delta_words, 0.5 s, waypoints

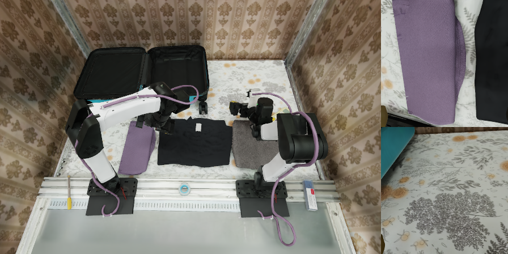R 231 763 567, -22 39 89, 97 13 19, 93. L -166 713 402, -36 93 13, 93 37 -5, 92. Camera 855, -2 87 50, 100 2 0

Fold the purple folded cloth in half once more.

R right 0 L left 10 up 11 tipaway 1 tipleft 1 open 1
